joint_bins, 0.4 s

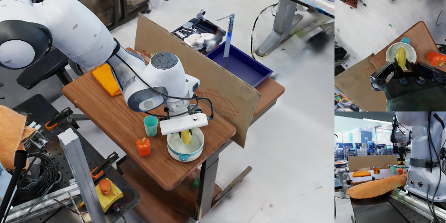R joints -19 27 -4 -124 -2 163 -77, 567 -235 97, 16 -11 -98, -83 53 -19, 29. Camera 17 -771 1175, 41 46 -78, 75 -66 0

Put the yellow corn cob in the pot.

127 128 129 129 127 128 129 0
